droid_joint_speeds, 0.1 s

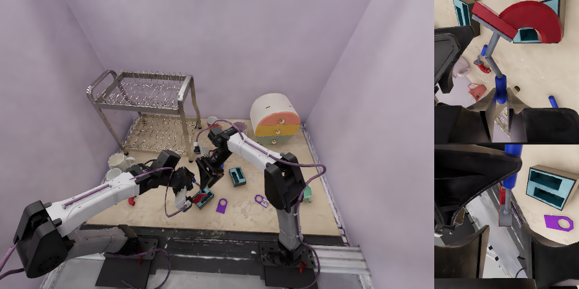R joints 37 117 100 -70 -48 -4, 217 20 154, -42 61 -67, 50 -46 -73, 49. L joints -36 72 49 -33 18 110, 257 87 138, 24 -56 -79, -38 70 -61, 15. Camera -91 -47 801, 63 4 -78, 4 -100 -1

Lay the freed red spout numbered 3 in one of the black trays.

[0.04, 0.00, -0.07, 0.07, 0.01, 0.04, 0.45, 0.00, 0.00, 0.00, 0.00, 0.00, 0.00, 1.00]
